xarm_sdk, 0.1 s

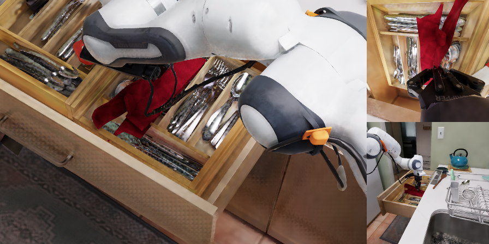R 672 111 -135, -16 -12 -98, 84 51 -20, 10. Camera -60 448 1027, 45 -25 -86, -49 -87 0
arm.set_servo_cartesian([672.4, 110.8, -135.0, -168.4, 1.2, 121.4])
arm.set_gripper_position(94)

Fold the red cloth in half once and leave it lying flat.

arm.set_servo_cartesian([664.3, 96.7, -112.5, -168.5, 2.7, 120.5])
arm.set_gripper_position(1)
